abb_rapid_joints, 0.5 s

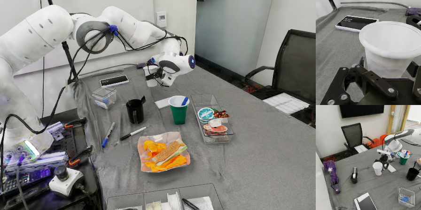R joints 1 64 6 -67 52 99 55, 647 267 90, -33 82 -47, 94 31 -12, 77. Camera 242 -737 606, 33 76 -56, 90 -44 -6
MoveAbsJ [0.6,63.9,6.0,-66.7,51.7,98.6,54.8], vmax, fine, tool0;
g_MoveTo 77.2;

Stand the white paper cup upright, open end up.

MoveAbsJ [-4.3,66.5,10.3,-69.1,57.8,99.5,46.9], vmax, fine, tool0;
g_MoveTo 77.4;
